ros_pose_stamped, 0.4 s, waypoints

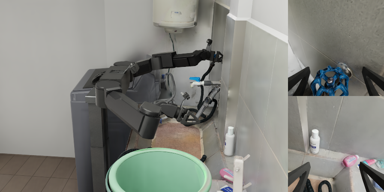R 539 -227 223, 94 -1 -34, 9 -96 26, 90. L 693 559 366, 72 68 -14, 69 -72 4, 94. Base. Camera 461 -1589 834, -12 93 -34, 99 12 0
right_pose: {position: {x: 0.5394, y: -0.2274, z: 0.2233}, orientation: {x: 0.812, y: 0.113, z: 0.567, w: 0.083}}
right_gripper: {position: 0.0898}
left_pose: {position: {x: 0.6933, y: 0.5593, z: 0.3658}, orientation: {x: -0.696, y: -0.291, z: -0.615, w: 0.231}}
left_gripper: {position: 0.0939}
base: {forward: 0.0000, left: 0.0000, turn_left: 0.000}

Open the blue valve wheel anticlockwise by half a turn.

right_pose: {position: {x: 0.5395, y: -0.2274, z: 0.2233}, orientation: {x: 0.812, y: 0.113, z: 0.567, w: 0.083}}
right_gripper: {position: 0.0904}
left_pose: {position: {x: 0.6945, y: 0.5532, z: 0.3651}, orientation: {x: -0.727, y: -0.184, z: -0.647, w: 0.141}}
left_gripper: {position: 0.0998}
